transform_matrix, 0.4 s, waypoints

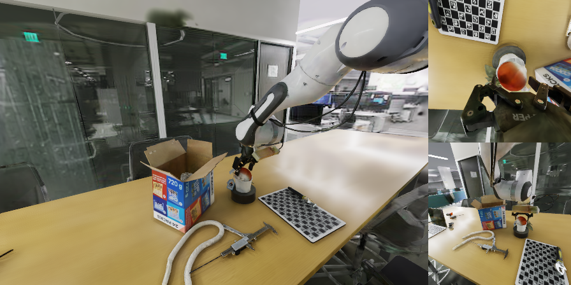R 715 -10 132, 23 5 -97, -19 98 1, 88. Camera 65 431 531, 88 -38 -29, -41 -91 -3
matrix: -0.955 -0.191 0.227 0.715 -0.184 0.982 0.052 -0.010 -0.233 0.008 -0.972 0.132; gripper: 0.088

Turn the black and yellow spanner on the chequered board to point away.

matrix: -0.958 -0.187 0.216 0.708 -0.181 0.982 0.048 -0.010 -0.221 0.006 -0.975 0.140
